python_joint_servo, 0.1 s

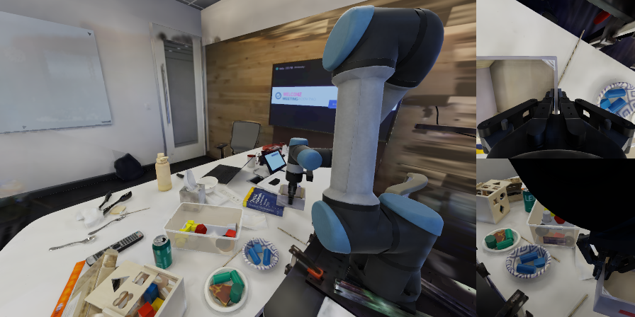R joints -227 -76 136 -147 -90 111, 360 -188 171, -3 5 -100, -38 92 6, 6. Camera 75 534 645, 62 -71 -34, -74 -67 3
arm.servo_j([-3.965, -1.323, 2.380, -2.569, -1.565, 1.929])
arm.gripper.move(0.006)

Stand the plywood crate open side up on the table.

arm.servo_j([-4.103, -1.360, 2.476, -2.652, -1.567, 1.825])
arm.gripper.move(0.000)
